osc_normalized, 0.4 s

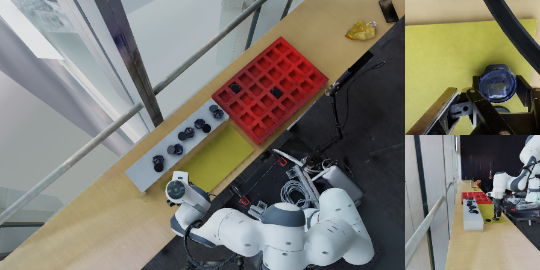R 486 346 24, 1 -2 -100, 3 100 -2, 49. Camera 341 362 1466, 20 -19 -96, -67 -74 1

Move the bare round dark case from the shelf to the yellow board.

[-0.003, -0.001, -0.001, -0.005, -0.009, 0.003, 0.81]
